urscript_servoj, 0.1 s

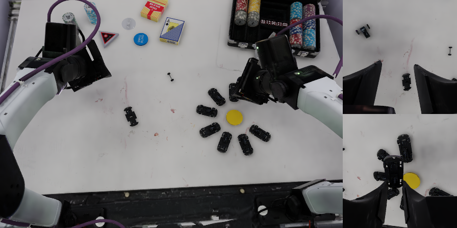R joints 16 83 53 -28 1 40, 315 -188 92, 51 15 -85, -31 -89 -34, 28. L joints -10 95 65 -24 3 -29, 391 214 98, 57 -15 -81, 21 -93 32, 58. Camera -24 28 803, 37 -2 -93, -7 -100 0
servoj([0.2846, 1.4435, 0.9211, -0.4912, 0.0112, 0.6949]) # right
rq_move(168) # right
servoj([-0.1714, 1.6519, 1.1263, -0.4194, 0.0556, -0.5079]) # left
rq_move(73) # left

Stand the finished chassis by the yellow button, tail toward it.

servoj([0.2198, 1.7146, 1.1143, -0.7517, 0.1680, 0.9843]) # right
rq_move(255) # right
servoj([-0.1303, 1.9949, 1.4931, -0.7811, -0.1932, -0.7649]) # left
